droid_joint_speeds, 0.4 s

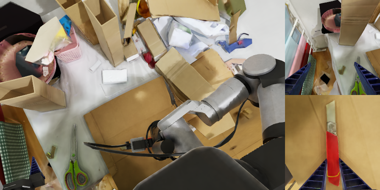R joints -48 -45 75 -134 -40 83 -63, 186 -61 42, 8 24 -97, 94 -35 -1, 28. L joints 26 36 28 -143 55 58 97, 338 330 207, 80 -18 -58, -25 -97 -3, 103. Camera 186 -10 989, 17 -11 -98, -52 -85 0

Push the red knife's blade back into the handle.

[0.00, 0.19, -0.13, -0.08, 0.03, 0.34, 0.54, 0.87, 0.00, 0.00, 0.00, 0.00, 0.00, 0.00, 0.00, 0.00]
